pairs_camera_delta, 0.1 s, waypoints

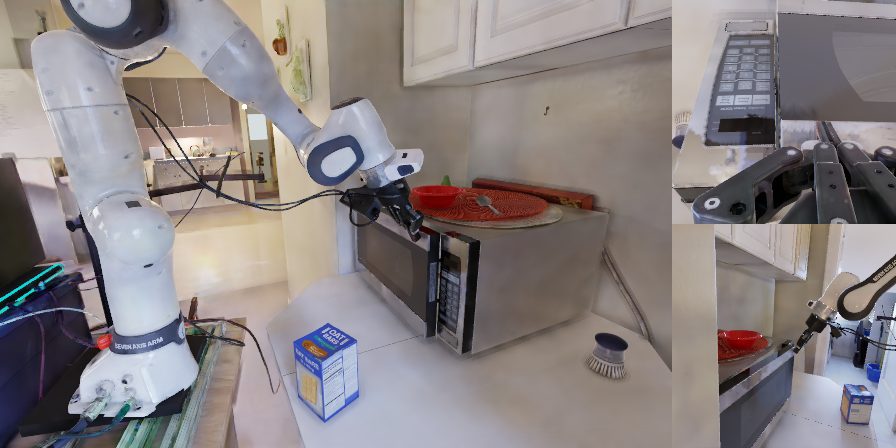R 188 28 777, 48 76 43, -38 -26 89, 1. Camera 537, -4 -96 -27

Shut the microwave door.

position x=+27 y=-3 z=+7 rotation rx=-1.3 ry=-0.4 rz=-0.6 grip=-1
